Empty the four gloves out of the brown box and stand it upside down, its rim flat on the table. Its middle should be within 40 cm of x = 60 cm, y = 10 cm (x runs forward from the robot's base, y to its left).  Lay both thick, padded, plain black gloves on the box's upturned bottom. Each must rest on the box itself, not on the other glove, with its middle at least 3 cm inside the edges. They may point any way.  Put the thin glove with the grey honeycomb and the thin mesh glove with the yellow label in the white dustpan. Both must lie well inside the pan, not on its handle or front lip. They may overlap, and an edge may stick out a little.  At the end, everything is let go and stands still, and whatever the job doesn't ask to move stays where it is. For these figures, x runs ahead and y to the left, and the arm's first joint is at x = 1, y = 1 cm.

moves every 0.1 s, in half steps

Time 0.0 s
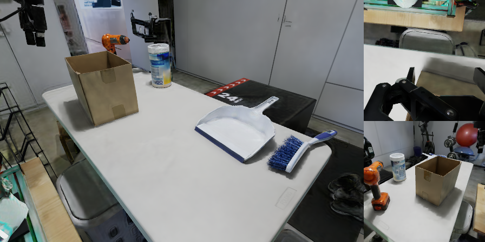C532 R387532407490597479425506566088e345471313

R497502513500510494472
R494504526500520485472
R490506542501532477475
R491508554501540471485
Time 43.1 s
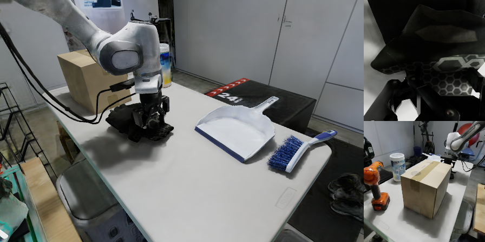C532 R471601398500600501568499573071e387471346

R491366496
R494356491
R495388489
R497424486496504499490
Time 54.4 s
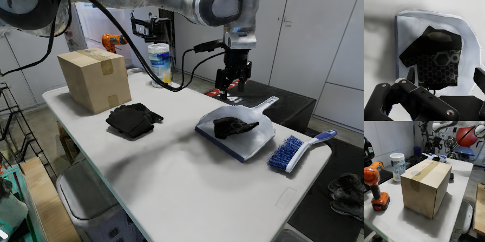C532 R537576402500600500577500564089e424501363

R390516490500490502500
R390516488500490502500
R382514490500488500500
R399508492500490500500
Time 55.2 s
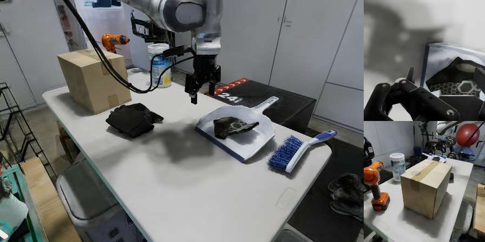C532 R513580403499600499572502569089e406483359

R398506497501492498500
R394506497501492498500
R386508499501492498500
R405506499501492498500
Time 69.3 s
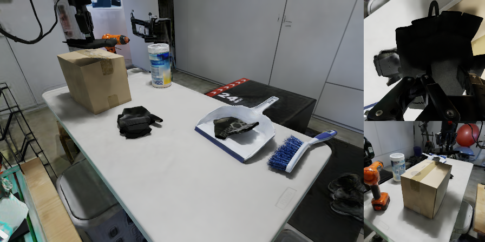C532 R412536449504600499479502598042e369467336

R449504585500470510490
R446504588500468510490
R437502596500464510490
R448502581500470510490
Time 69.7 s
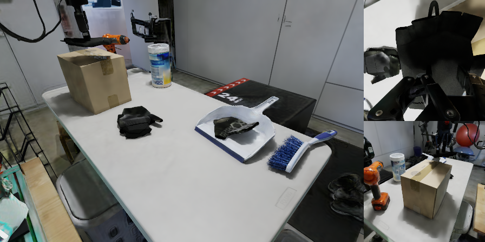C532 R405536458503600499467502594042e370467343

R445502584500470510490
R443502586498468509490
R437502596498464509490
R446504581498470509490
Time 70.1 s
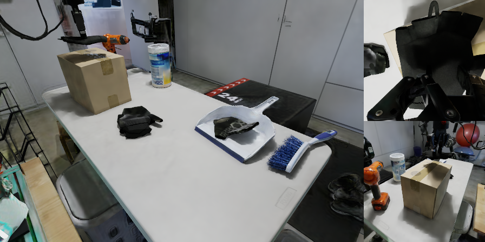C532 R398536467503600499456502590042e371469350

R445506586500468508490
R446506588500466508490
R442506591500464508490
R439520594498464507490
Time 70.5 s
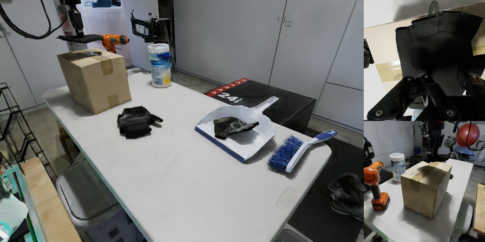C532 R391536476502600500444501583042e371471357

R441532593498464507490
R452536580497468505490
R467546566499476504490
R480548550499484502490
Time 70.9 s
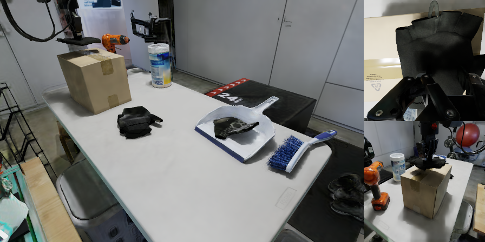C532 R384541484500600499436501577042e372475365

R485546541500488502490
R489540538502490501490
R490528535504490501490
R492526533504492501490
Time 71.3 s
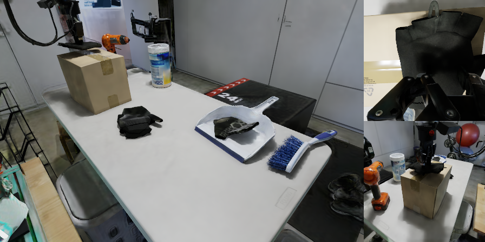C532 R383545485500600497435502576042e372476368

R493526531504492501490
R493530529504492501490
R493534529504492501490
R492536527504492501490
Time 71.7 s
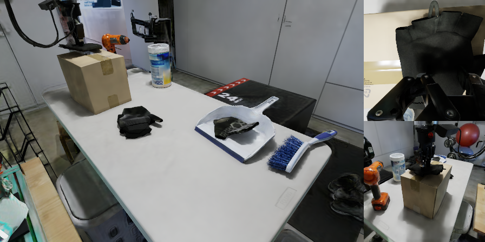C532 R383547486500600497435502576042e372476368

R492534525506492500490
R491528523506492500490
R491522523504492501490
R493518520504492501490
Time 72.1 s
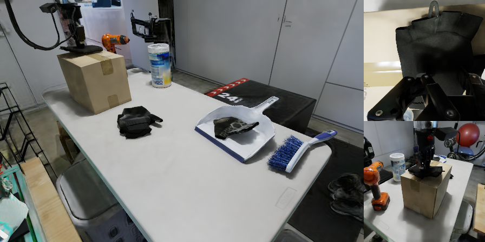C532 R383549487500600497435502576042e373477369

R493516520504492501490
R493516520504492501490
R493516520504492501490
R494514518504494501490
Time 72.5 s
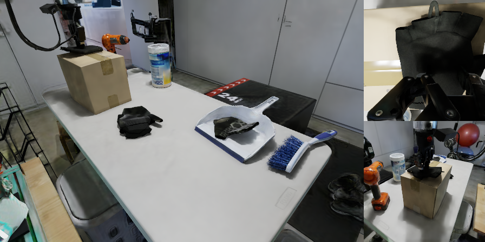C532 R383550488500600498433501575042e373477369

R495512514
R498506507
hold
hold
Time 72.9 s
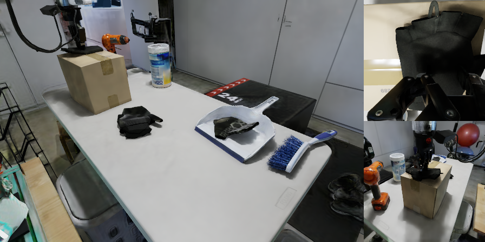C532 R382551489500600499432500574042e373477370

hold
hold
R500500498500500500540
R500500498500500500540
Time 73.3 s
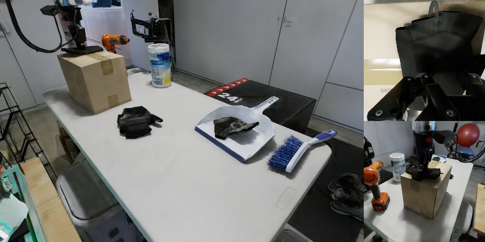C532 R382551489500600500432500573046e372477370

R500500498500500500540
R500500498500500500538
R501500498498500500529
R503500495498500500519
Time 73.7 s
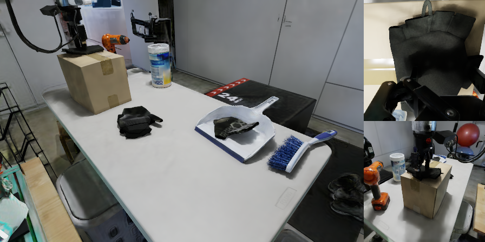C532 R382551490500600500432500573084e372477370

R501500496498500500509
hold
R498496499
R498496499
R498496499
R498496499
R498496499
R498496499
R498496499
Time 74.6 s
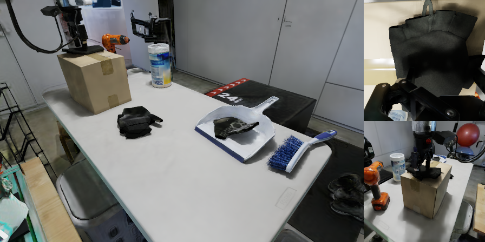C532 R383552489500600499432500573089e372477370

R498496499
R498496499
hold
R498474500
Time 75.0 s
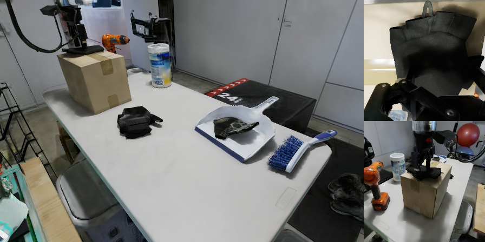C532 R382551489500600499432501573089e372477370

R500450500
R514420488
R527398475500498502500
R546420453502490501500
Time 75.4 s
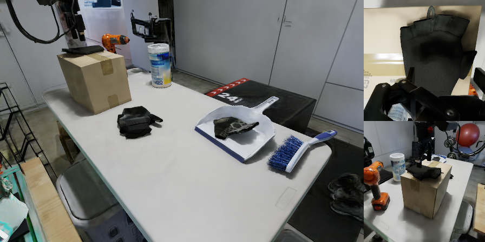C532 R384541487500600499431501572089e372476368

R561448439502482501500
R570480427500478502500
R554502437500482502500
R553512433500482502500
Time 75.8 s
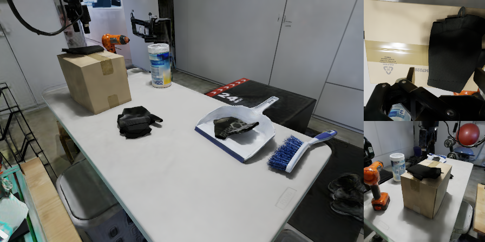C532 R393534479500600499424500565089e373473362

R552514429500480500500
R559514423502476500500
R549512438504482501500
R552512437506482500500
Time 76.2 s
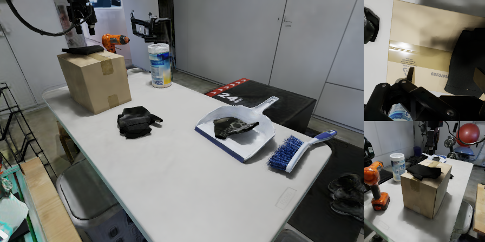C532 R400535470499600496418502557089e373471355

R556512437506480500500
R563514431506476500500
R552514444508482500500
R554514443508482500500
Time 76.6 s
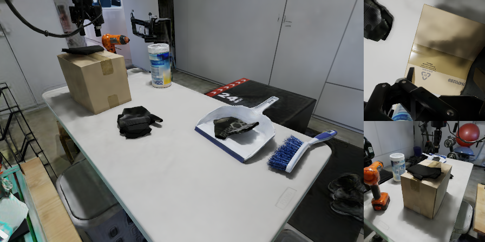C532 R409535461499600496412501547089e373469349

R555514439508480500500
R562514433508476500500
R550512446508482500500
R552512444508482500500
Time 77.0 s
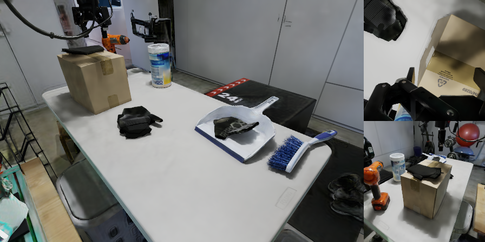C532 R417535452499600496407500538089e372468343

R556512443508480498500
R562514435508476498500
R553512448508482498500
R556514445508482498500
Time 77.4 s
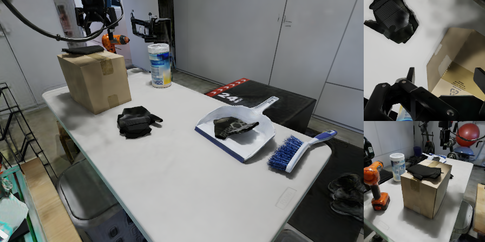C532 R424536443498600496404499528089e371467338

R560516442508480498500
R567518436507476496500
R557518449507482496500
R557526447507480496500
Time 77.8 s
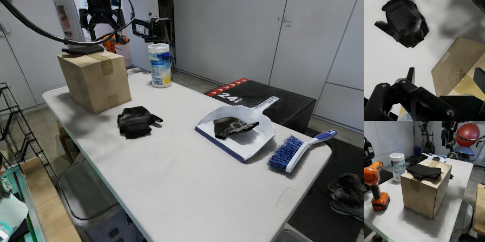C532 R432537434497600496402497518089e371467334

R559536446507478494500
R563546439507476494500
R553540450506482492500
R552552452506480492500
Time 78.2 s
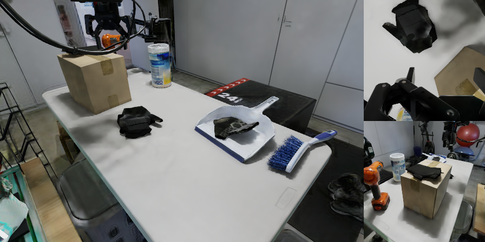C532 R439541427496600498400496507089e371466331

R549562455504478493500
R552576452504474491500
R544564460504480491500
R539572466504480491500
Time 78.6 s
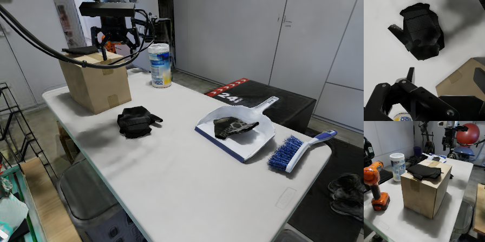C532 R444550421496600498400495496089e371466330

R534580471504478491500
R533592473504474491500
R529578476504480491500
R528582481502480493500
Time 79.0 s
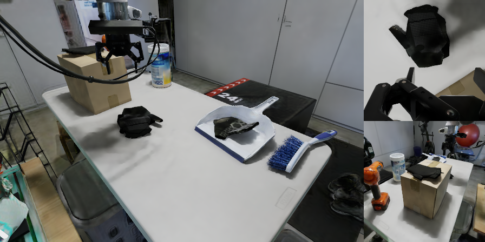C532 R446560418496600498401496486089e372466330

R529588483502478493500
R529592485502476491500
R530596486502478491500
R526588487502480493500
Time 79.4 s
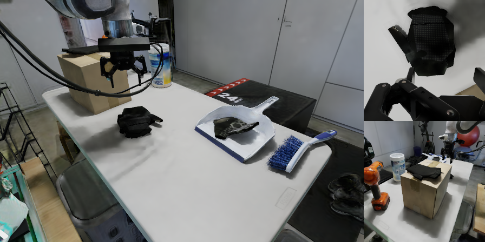C532 R448572416496600498403496475089e374467332

R524576490502484493500
R522562490504486493500
R521550493504492493500
R519542495504496493500
